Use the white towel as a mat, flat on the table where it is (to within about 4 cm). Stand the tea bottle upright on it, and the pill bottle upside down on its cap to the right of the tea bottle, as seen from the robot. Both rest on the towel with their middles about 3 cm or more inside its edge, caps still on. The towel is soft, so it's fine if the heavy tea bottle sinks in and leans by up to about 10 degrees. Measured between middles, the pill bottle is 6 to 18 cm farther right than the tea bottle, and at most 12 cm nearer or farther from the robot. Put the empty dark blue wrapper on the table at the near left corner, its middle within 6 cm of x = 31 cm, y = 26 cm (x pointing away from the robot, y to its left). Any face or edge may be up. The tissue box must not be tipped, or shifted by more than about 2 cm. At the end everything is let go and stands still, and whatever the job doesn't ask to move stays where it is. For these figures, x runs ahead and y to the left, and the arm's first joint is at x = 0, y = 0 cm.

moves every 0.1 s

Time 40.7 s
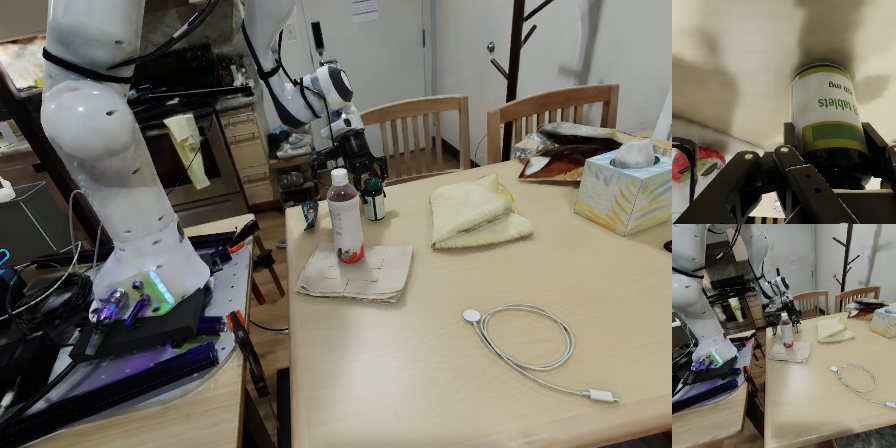C531 R509607446522582448592500540049e447461420

R498499500
hold
hold
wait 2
R500487499
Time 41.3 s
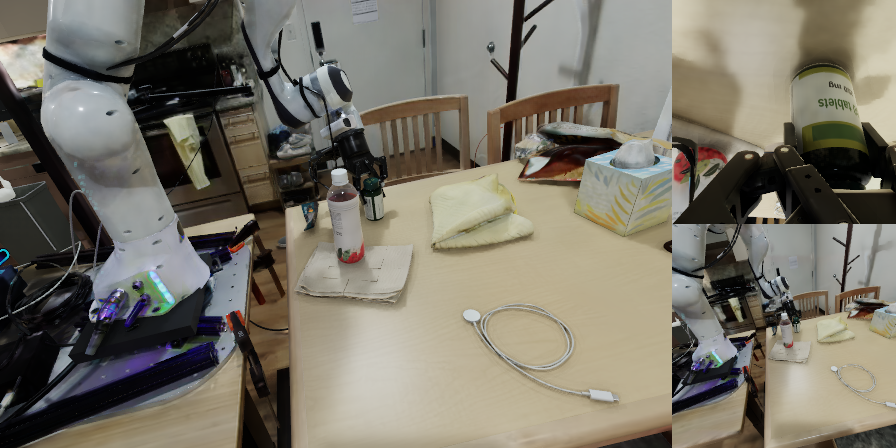C531 R508607446522582448592501540049e446461419

R501474498
R506457487505503501490
R510444476510505503490
R514448465515507505490
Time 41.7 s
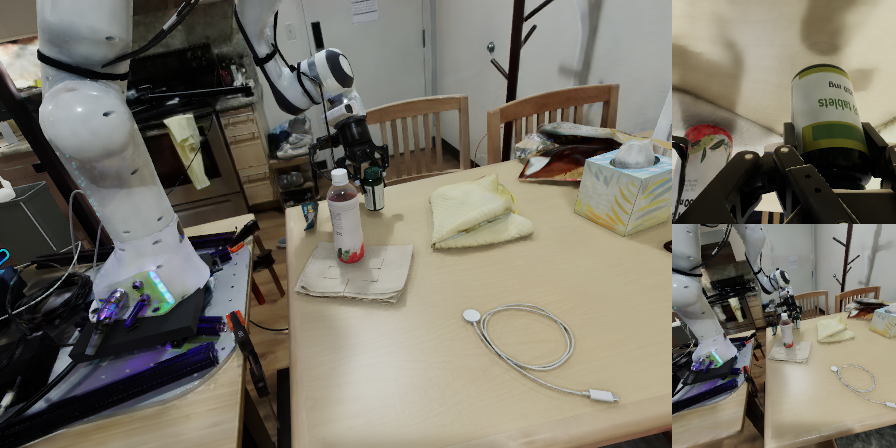C531 R510597443518585450593502536049e443455414

R516456459517507505490
R514469461518507504490
R512478463518507503490
R512482465519507503490
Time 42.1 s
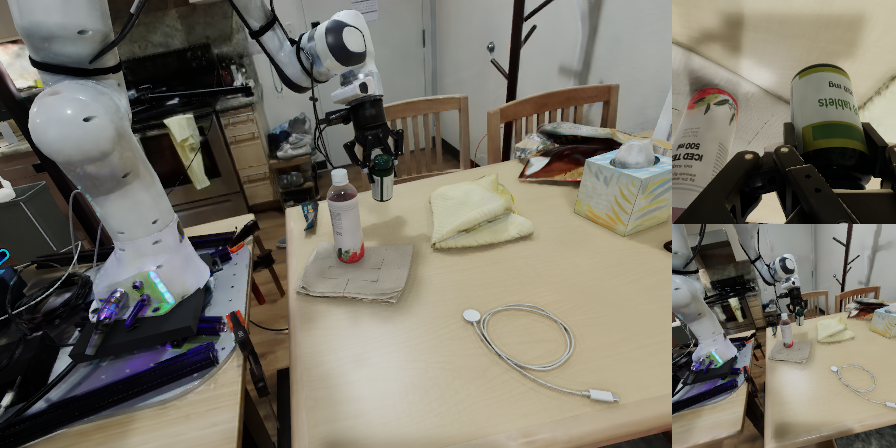C531 R515587430508593464596502528049e436447401

R513485469517507502490
R516484466518507502490
R517483465518508501490
R517484468517507501490
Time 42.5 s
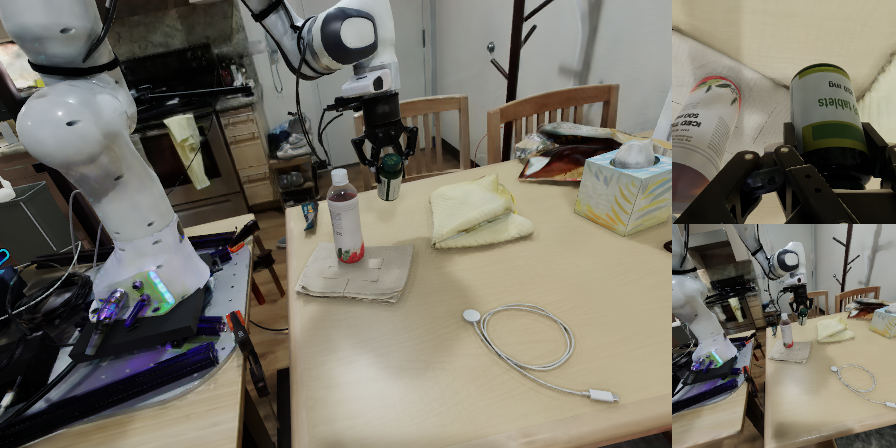C531 R518582420501598481598503520049e432444394

R517486464518508500490
R517488463519508500490
R516491467516507499490
R516493463516508499490
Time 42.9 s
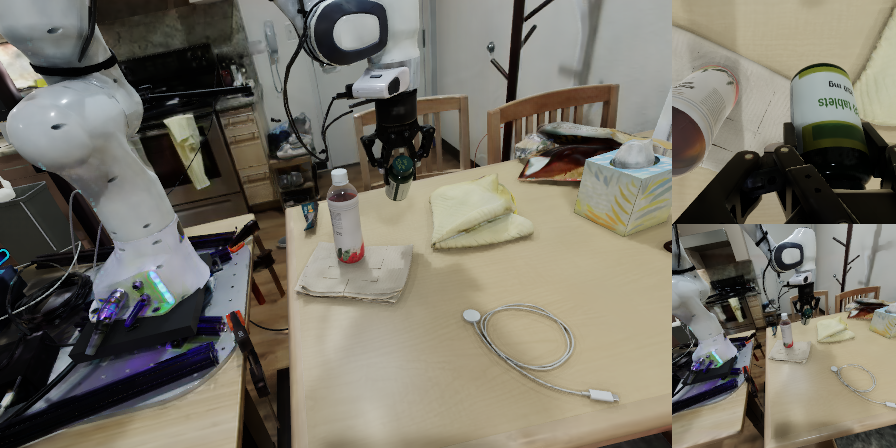C531 R521579409497600500599503513049e430443389

R516495461517509499490
R514497466515508499490
R513500461515508498490
R512503459516509499490
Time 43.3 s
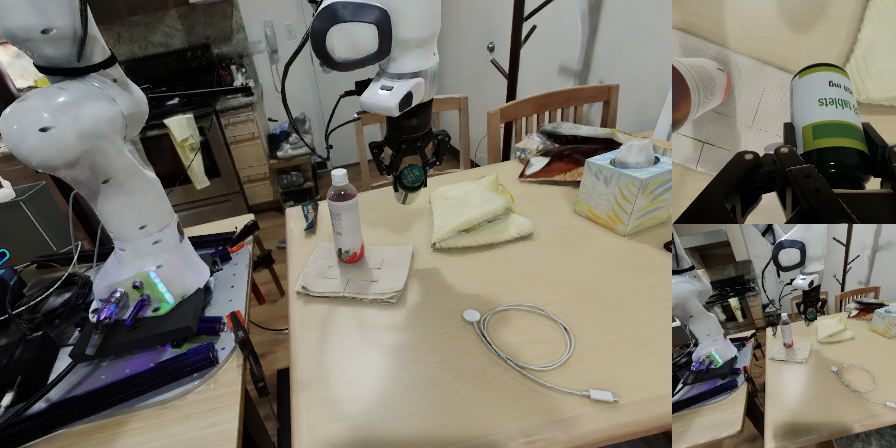C531 R524578399499598518600501504049e430443385

R510505464514508499490
R509509461515508500490
R510514459516509500490
R510515463515508500490
